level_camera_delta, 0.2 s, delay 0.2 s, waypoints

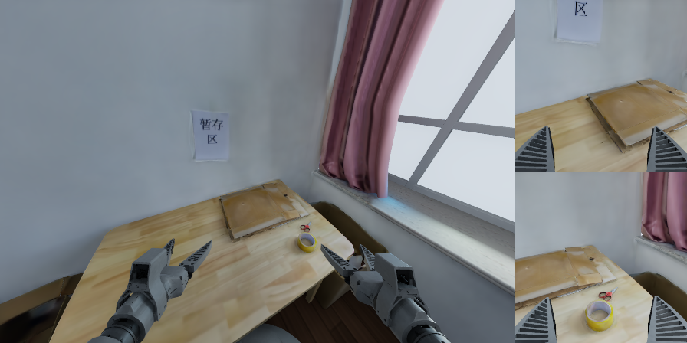R 287 464 293, 0 39 92, 100 0 -1, 119. L -221 453 302, 3 36 93, 100 1 -4, 119. Base. Camera 761, 0 50 87, 100 0 0

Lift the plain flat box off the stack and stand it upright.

R500500500 L500500500 B510500498
